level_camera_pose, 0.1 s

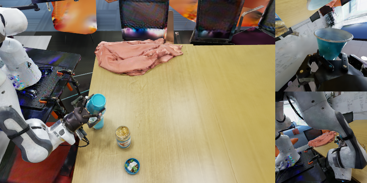R -171 683 496, 78 -28 56, -63 -42 66, 73. Camera 936, 0 78 63, 100 0 0
R457671374578472556437458566073

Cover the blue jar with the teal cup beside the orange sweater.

R471671365576471559435477572073
